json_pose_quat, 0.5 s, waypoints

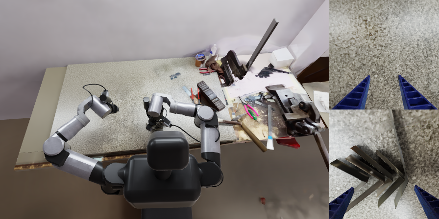R 370 46 43, 0 1 -100, -84 54 0, 102. L 445 332 103, 42 4 -91, 9 -100 0, 50. Camera -91 -14 1120, 47 -1 -88, -3 -100 -1
{"right": {"position": [0.370, 0.046, 0.043], "rotation": [0.003, -0.478, 0.878, 0.003], "gripper": 0.102}, "left": {"position": [0.445, 0.332, 0.103], "rotation": [0.010, -0.975, -0.043, -0.216], "gripper": 0.050}}

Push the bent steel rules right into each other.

{"right": {"position": [0.362, 0.049, 0.018], "rotation": [0.000, -0.484, 0.875, 0.002], "gripper": 0.081}}
